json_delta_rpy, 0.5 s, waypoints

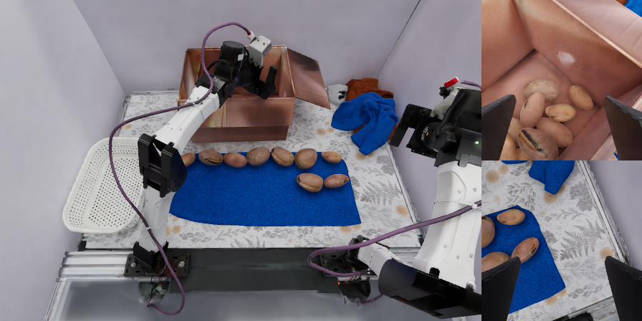R 246 -410 308, 69 -28 -67, -39 -92 -1, 84. L 534 -38 269, 65 -66 -37, -71 -70 0, 92. Camera -126 23 852, 51 2 -86, 0 -100 -2

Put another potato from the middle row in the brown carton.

{"right": {"position": {"x": 0.6, "y": 0.5, "z": 0.5}, "rotation": {"roll": 0.3, "pitch": 0.0, "yaw": 0.3}}, "left": {"position": {"x": -83.3, "y": -31.6, "z": 31.6}, "rotation": {"roll": 7.3, "pitch": -1.0, "yaw": -12.3}, "grip": 1.00}}
